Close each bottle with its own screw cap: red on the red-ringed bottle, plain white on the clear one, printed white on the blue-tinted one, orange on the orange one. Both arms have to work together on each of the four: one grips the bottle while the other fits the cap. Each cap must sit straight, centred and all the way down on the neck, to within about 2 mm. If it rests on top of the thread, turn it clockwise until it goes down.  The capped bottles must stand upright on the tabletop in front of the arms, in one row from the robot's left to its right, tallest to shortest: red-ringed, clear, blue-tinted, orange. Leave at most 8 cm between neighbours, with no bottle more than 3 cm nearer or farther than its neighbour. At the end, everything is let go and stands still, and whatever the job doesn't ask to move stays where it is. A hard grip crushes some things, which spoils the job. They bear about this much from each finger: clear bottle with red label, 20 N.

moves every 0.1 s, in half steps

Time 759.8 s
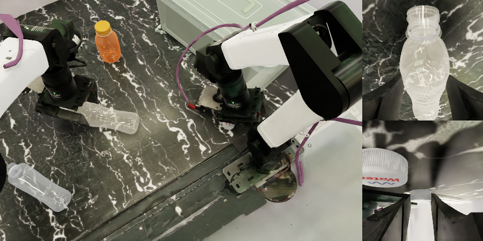C562 R551675342536593490527500596028 L442670344492600506523496597055

R501502494 L498510499497500501493
R501502494 L499510497497500501493
R501502494 L498510499
R500502496 L498510499
R500502496 L499510497
R500502496 L499510497
R500502496 L498510499
R499502497 L498508499
L499508497
L498508499
L498508499
L498508499
L499508497
L499508497
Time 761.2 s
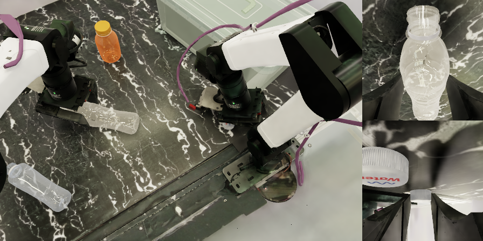C562 R552675341536593491527499596029 L442670344492600506523496597055

L499508497497500501514
L498508499497500501511
L498508499499500502509
L499490502
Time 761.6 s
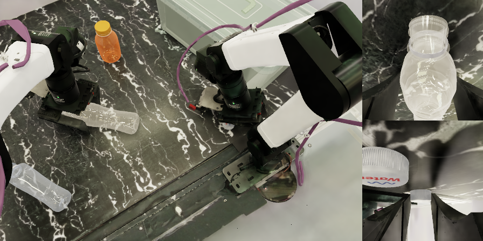C562 R552675341536593491527499596029 L442675343492600501523501597067

L500470507507500500500
L500468507509500501500
L500472507507500500500
L500476507507500500500
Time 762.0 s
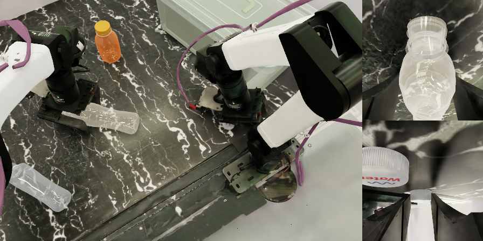C562 R552675341536593491527499596029 L442675343492600502523500597067

L501480506507500500500
L501484506506500499500
L500486504
L501488503
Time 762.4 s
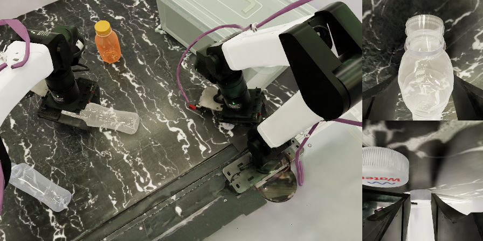C562 R552675341536593491527499596029 L442674344492600503523499597067

L501486503504500500493
L501486503504500500493
L499488502504500500486
L500490500503500499486
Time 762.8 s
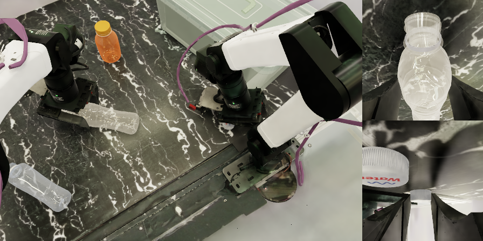C562 R552675341536593491527499596029 L442673344492600504523498597058

L500496500500500500486
L500502500500500500486
L500504500500500500493
L502504501500500500493
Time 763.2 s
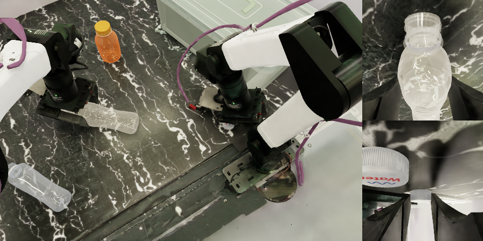C562 R552675341536593491527499596029 L442672344492600505523497597056

L500502500500500500493
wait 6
R494498499 L500496500
R489494498 L500488500
R481484500 L500472500
R471474501 L502456501
R462462505 L502438504502504504490
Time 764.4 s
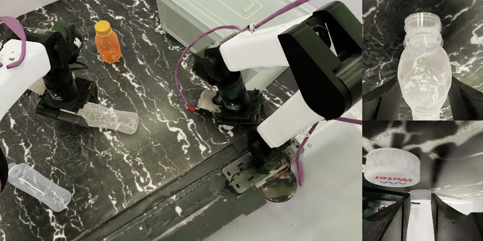C562 R550675340535593489525502597029 L442671344492600504523498597056

R454452514 L503422507507510507490
R452444520506504501490 L504422505514524516490
R454442516503504502490 L506426501519536523490
R453438515502504504490 L513432501523548528490
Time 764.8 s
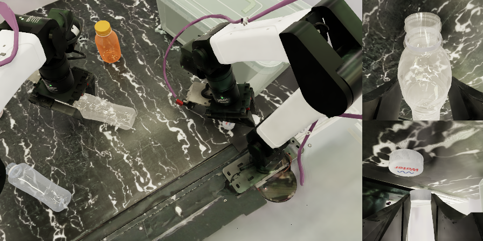C562 R543670342532594489525503597029 L442662345486598511533494594056

R450436516502502504490 L516438505525552532490
R446434518503502507490 L510448506526554535490
R446432518503502507490 L504454512527552536490
R446432518502502508490 L503456518527552536490
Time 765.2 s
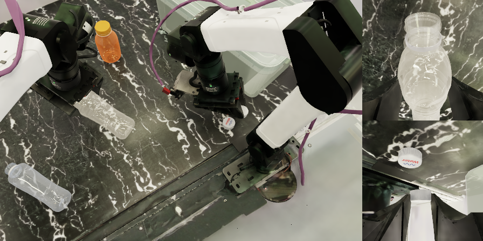C562 R534663344527596490525504597029 L444654344477594526557491582056

R445432517502500508490 L505454522530552535490
R446432516502500508490 L508452526533554534490
R446432516502500508490 L509452527533554534490
R446432516502500508490 L512452531536554534490
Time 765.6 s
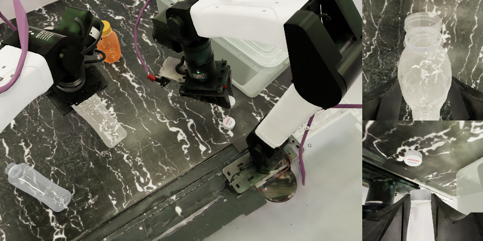C562 R526656347521597490523505597029 L444650343473587540575493566056

R446432516502500508490 L513452536536554534490
R444432515504500509490 L515456537536554534490
R446432516504502509490 L518454539538554533490
R446434516503502511490 L520456540538554533490
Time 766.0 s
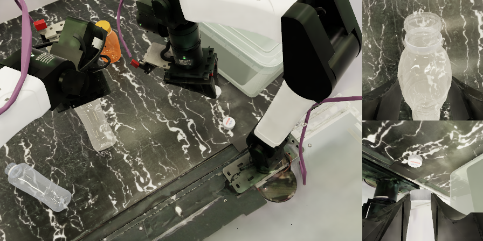C562 R518649349516598490522506597029 L445646344474578557590499543056

R446434516503500511490 L521456539539554531490
R444434515503500511490 L523454543540554530490
R444432515503500511490 L526454542540554530490
R443432512503500511490 L527456543542554531490
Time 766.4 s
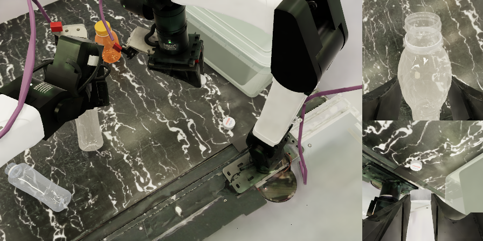C562 R507641352508599490520508598029 L446644345481565573598511516056

R443434512503500514490 L532456543543556529490
R444436507503500514490 L536458541541558528490
R443436505504500517490 L540458541542560526490
R441436501503500518490 L543456541542560524490
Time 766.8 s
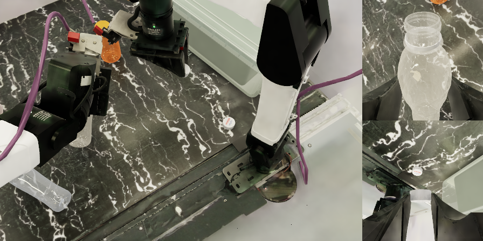C562 R498633354501600490518509598029 L447644347491554584596526494056

R440436498503498521490 L544458539542562524490
R438436494501498524490 L544456539544562525490
R436438493503498525490 L543456536545562523490
R434440489504498528490 L539454536545562523490
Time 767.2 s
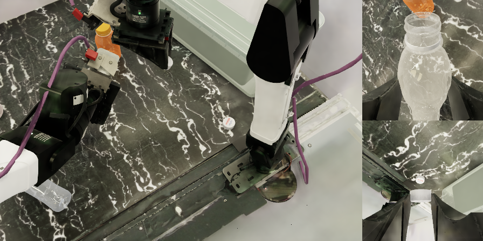C562 R489627353490599490515511598029 L450645348508545589587541472056

R433440487503498530490 L538452533545562523490
R434444485502498532490 L539448531544558520490
R433446487502498532490 L541448528541554518490
R432454488503500530490 L539448524535544512490
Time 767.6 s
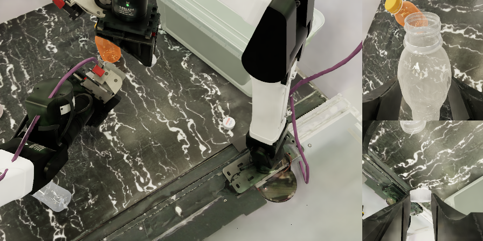C562 R482622351480597489512514598029 L452644350522538590575553460056

R427458492504500531490 L536454522531536507490
R429470496506500528490 L529462518523524500490
R431476502508500526490 L525468513518518497490
R440482505508502521490 L520472513515512495490
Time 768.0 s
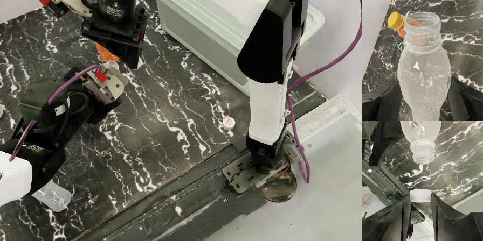C562 R475620348473595487509516598029 L454641351531532590567559456056

R448486508507502519490 L519476512512510496490
R458484511508504517490 L516478512512510496490
R465482511508502517490 L514480511510508495490
R470482510508502514490 L511486509508504495490
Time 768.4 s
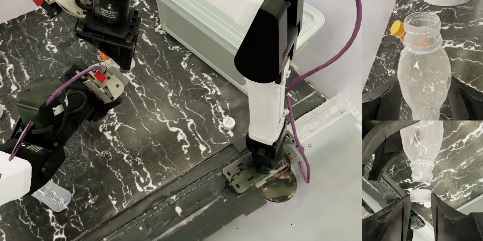C562 R472621349470595487509516598029 L455639352535528590567560456056

R474482508507502511490 L506494506
R477482507507502511490 L502502504
R478482505505502510490 L502508501
R479482508507502511490 L502510501
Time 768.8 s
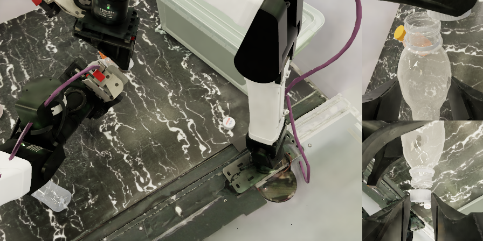C562 R471621349470594488509516598029 L456637353536525590567560457056

R481482507505502510490 L500510500
R484484507506502509490 L500506500
R490486505506502506490
R495492504
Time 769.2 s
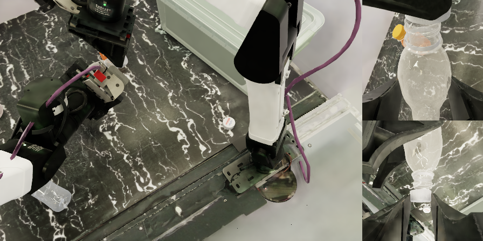C562 R469619349466593490509514599029 L456638353535526590567560456056

R501498503
R504500505
R504502505
R505502503
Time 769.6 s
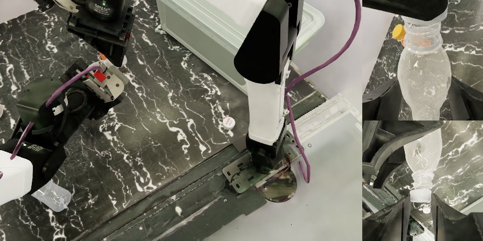C562 R468619349465593490509514599029 L456638353535526590567560456056

R503502502
hold
hold
hold
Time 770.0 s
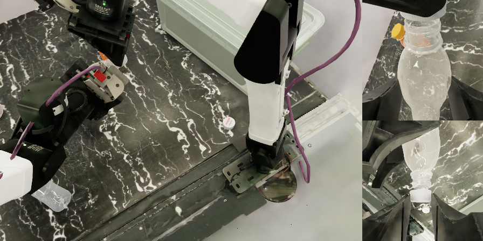C562 R468619350466593491509513599029 L456639352535527590567560456056

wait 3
R497502501
R494504501 L499496502
R494504501
R492506502
R490508501
R487512502
R486514500
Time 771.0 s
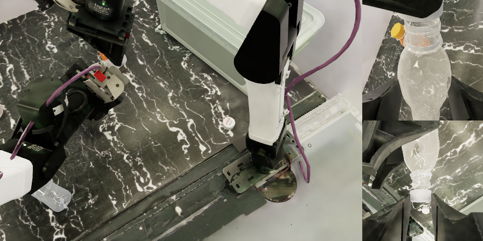C562 R468619350465593491509513599029 L456639352535527590567560456056

R484518499
R481524500
R481526500
R486526500 L502496501
